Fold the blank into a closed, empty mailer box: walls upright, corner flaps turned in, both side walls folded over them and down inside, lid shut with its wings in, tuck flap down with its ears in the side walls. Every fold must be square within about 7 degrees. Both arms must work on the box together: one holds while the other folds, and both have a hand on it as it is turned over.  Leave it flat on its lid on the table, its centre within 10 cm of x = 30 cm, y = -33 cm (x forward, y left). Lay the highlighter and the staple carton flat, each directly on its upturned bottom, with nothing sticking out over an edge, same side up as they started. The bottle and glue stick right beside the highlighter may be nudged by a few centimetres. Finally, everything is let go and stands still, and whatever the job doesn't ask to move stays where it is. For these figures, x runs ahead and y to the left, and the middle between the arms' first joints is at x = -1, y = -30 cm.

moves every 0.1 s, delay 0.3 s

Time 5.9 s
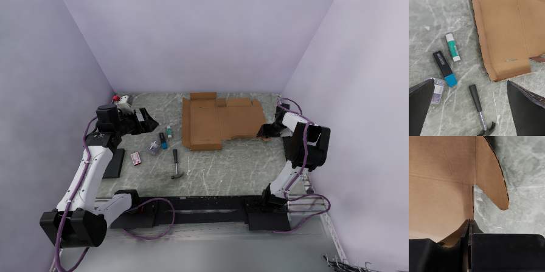C559 R585706378491597522507522403001 L443656362535550579590459486090

R506499507500488499499
R507499506500489499499
R507499506500490499499
R507499507500490499499
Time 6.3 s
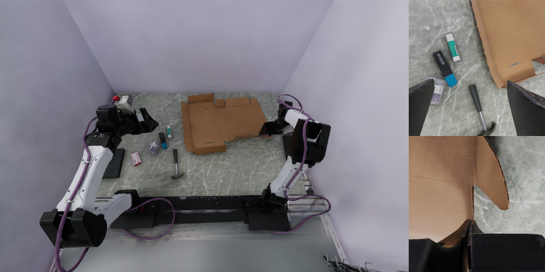C559 R588706380490597521515522404001 L443656362535550579590459486090

R507499508500490499499
R505499506500492499499
R503499503500493499499
R501499501500494499499
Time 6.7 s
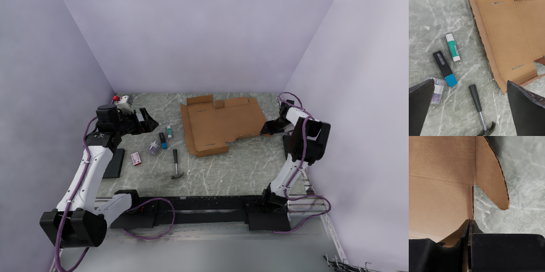C559 R590706382488597520521522405001 L443656362535550579590459486090

R501499501500495499499
R501499502500495499499
R501499502500495499499
R501499502500496499499
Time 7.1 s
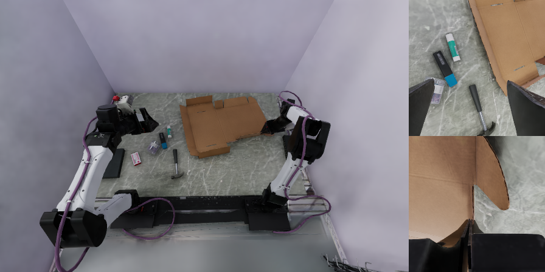C559 R591706383488597520523522405001 L443656362535550579590459486090

R501499500500497499499
hold
hold
hold
